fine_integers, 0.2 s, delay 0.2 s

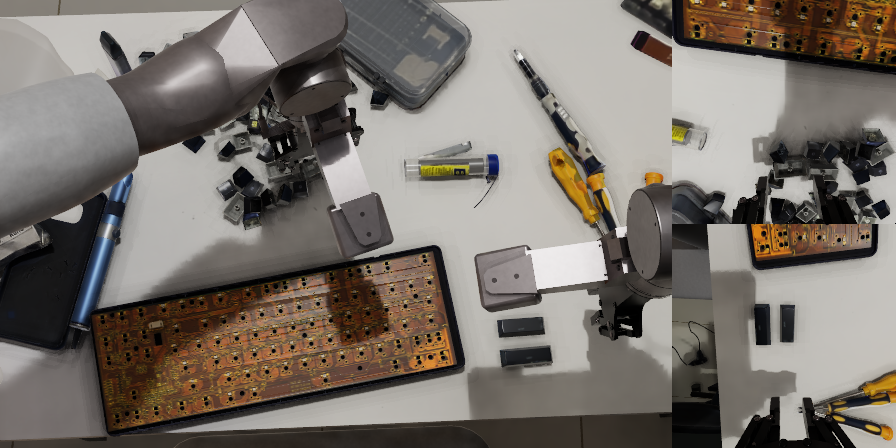R 284 -268 80, -3 3 -100, 100 4 -3, 21. L 454 -6 43, 0 0 -100, -31 95 0, 43. Camera 100 -12 1084, 26 -1 -97, -4 -100 0
28386,-26816,8006,-21526,-22305,-12,2107,45429,-554,4317,-4959,31022,17,4274

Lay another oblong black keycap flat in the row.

28387,-26816,8006,-21520,-22317,3,2056,45426,-540,3046,-5005,31016,-1,4244
